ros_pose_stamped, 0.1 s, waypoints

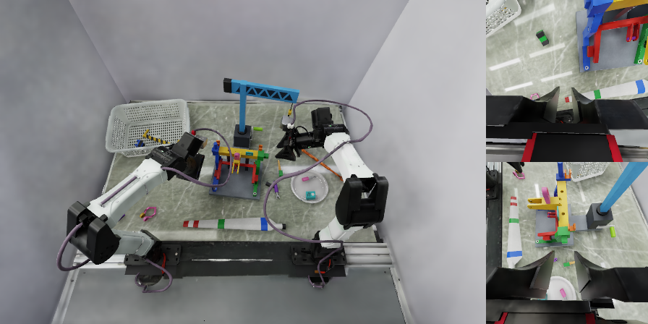R 347 -157 190, 16 86 -48, 98 -18 -1, 43. L 253 164 155, 44 -9 -89, -26 -97 -3, 28. Camera -150 -2 952, 50 -2 -86, 0 -100 2
right_pose: {position: {x: 0.3474, y: -0.1571, z: 0.1904}, orientation: {x: -0.664, y: -0.549, z: -0.389, w: 0.327}}
right_gripper: {position: 0.0434}
left_pose: {position: {x: 0.2529, y: 0.1645, z: 0.1547}, orientation: {x: 0.964, y: -0.130, z: 0.230, w: 0.018}}
left_gripper: {position: 0.0280}

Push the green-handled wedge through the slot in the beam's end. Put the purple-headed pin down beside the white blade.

right_pose: {position: {x: 0.3488, y: -0.2030, z: 0.1753}, orientation: {x: -0.739, y: -0.493, z: -0.359, w: 0.286}}
right_gripper: {position: 0.0435}
left_pose: {position: {x: 0.2296, y: 0.2043, z: 0.1400}, orientation: {x: 0.966, y: -0.150, z: 0.208, w: 0.021}}
left_gripper: {position: 0.0284}
